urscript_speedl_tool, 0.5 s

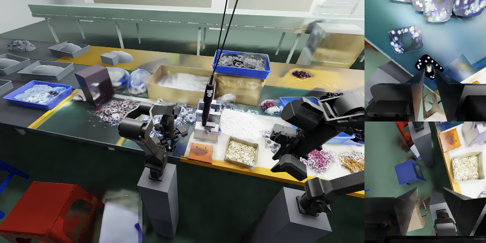R 290 467 304, -37 93 2, 46 17 87, 53. L -67 695 555, -1 100 -2, 85 1 52, 20. Camera 715, 0 68 73, 100 0 0

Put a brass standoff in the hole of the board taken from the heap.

speedl(in_tool([0.000, 0.000, 0.000, 0.00, 0.00, 0.00]), a=5) # right
rq_move(100) # right
speedl(in_tool([0.001, 0.000, -0.037, -0.03, 0.01, 0.00]), a=5) # left
rq_move(214) # left
